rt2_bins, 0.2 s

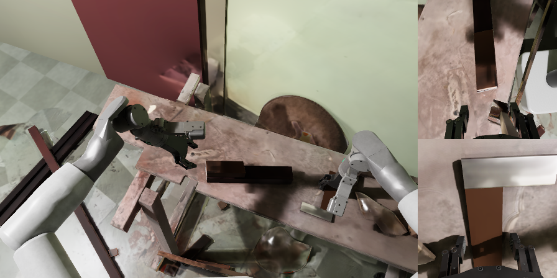R 435 -367 12, -4 4 -100, 40 92 2, 59. L 503 78 163, -2 -57 -82, -100 5 -1, 57. Camera 72 17 1081, 47 1 -88, -2 -100 -2

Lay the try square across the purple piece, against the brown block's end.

0 128 128 127 128 128 128 59 128 128 128 128 128 128 52
